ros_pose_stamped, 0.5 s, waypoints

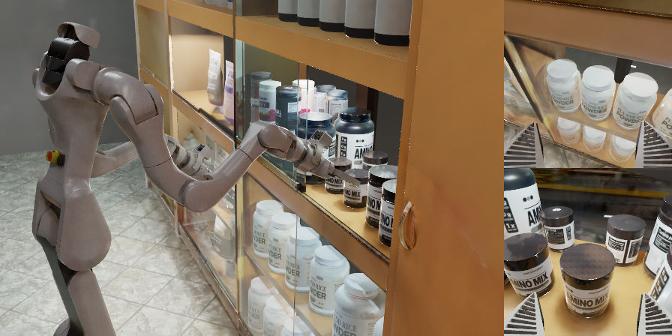R 579 -339 118, 84 -3 -54, -4 -100 0, 119. L 514 223 -68, 74 0 -67, 0 -100 0, 119. Base. Camera -850 -1485 813, 63 70 -34, 74 -67 0
right_pose: {position: {x: 0.5791, y: -0.3395, z: 0.1178}, orientation: {x: 0.878, y: -0.017, z: 0.478, w: 0.008}}
right_gripper: {position: 0.1187}
left_pose: {position: {x: 0.5144, y: 0.2233, z: -0.0683}, orientation: {x: 0.914, y: 0.003, z: 0.406, w: 0.001}}
left_gripper: {position: 0.1191}
base: {forward: 0.0000, left: 0.0000, turn_left: 0.000}

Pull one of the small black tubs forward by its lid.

right_pose: {position: {x: 0.5857, y: -0.3413, z: 0.1184}, orientation: {x: 0.878, y: -0.017, z: 0.478, w: 0.008}}
left_pose: {position: {x: 0.5143, y: 0.2233, z: -0.0681}, orientation: {x: 0.914, y: 0.003, z: 0.406, w: 0.001}}
base: {forward: -0.0001, left: 0.0000, turn_left: 0.000}
